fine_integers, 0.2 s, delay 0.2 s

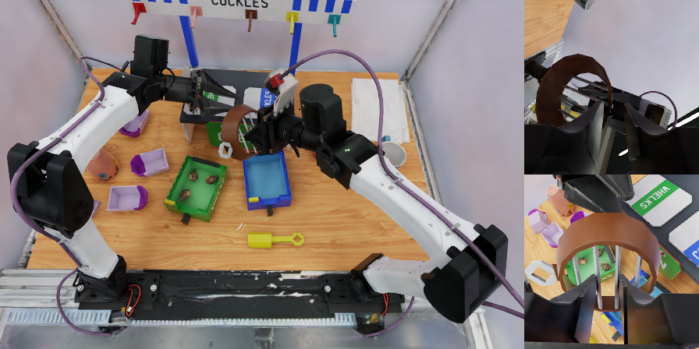R 296 -27 267, 53 77 -34, 75 -62 -23, 25. L 360 21 292, 10 -95 -31, 54 -21 82, 25. Camera -112 -39 855, 46 -1 -89, 0 -100 2
29602,-2749,26731,-20085,-7567,-12281,2506,35994,2098,29151,17984,6027,-2968,2543

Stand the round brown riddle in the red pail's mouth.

29602,-2749,26731,-20085,-7567,-12281,1116,36163,364,28326,17973,6117,-2939,2478
